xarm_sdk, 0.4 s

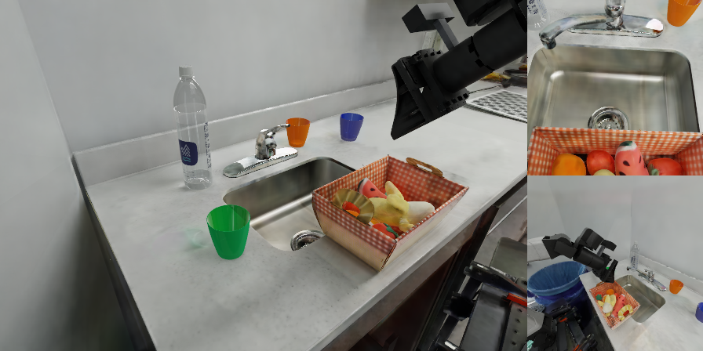R 334 -19 226, 72 3 -69, 6 -100 1, 64. Camera 87 469 418, 69 -51 -50, -59 -81 1
arm.set_servo_cartesian([333.9, -19.2, 226.2, 178.8, -46.2, 4.1])
arm.set_gripper_position(732)

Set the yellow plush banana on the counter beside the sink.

arm.set_servo_cartesian([307.5, -52.1, 205.4, 174.9, -35.7, 27.6])
arm.set_gripper_position(719)
